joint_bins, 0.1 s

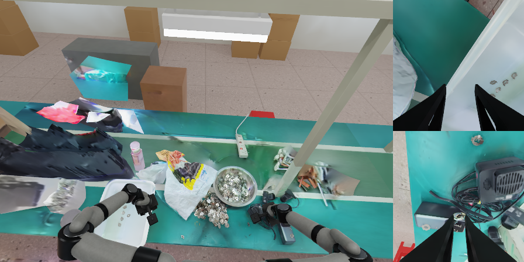R joints -74 71 -95 -106 -15 14 -52, 351 -336 115, 6 -17 -98, 95 32 0, 15. L joints -75 75 -91 -102 -30 -30 -49, 329 303 138, 0 1 -100, -55 83 1, 40. Camera -82 54 1170, 70 3 -71, 7 -100 3

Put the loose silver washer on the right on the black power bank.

129 130 130 130 131 127 128 27 127 125 126 124 120 123 129 116
